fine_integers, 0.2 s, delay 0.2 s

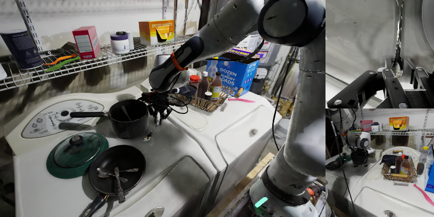R 539 143 8, -9 14 -99, 86 52 -1, 25. Camera 13 526 557, 64 -50 -58, -60 -80 3
53942,14334,775,-14700,-26015,-1187,2515

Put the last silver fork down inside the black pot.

53966,14319,724,-14706,-25995,-1193,0
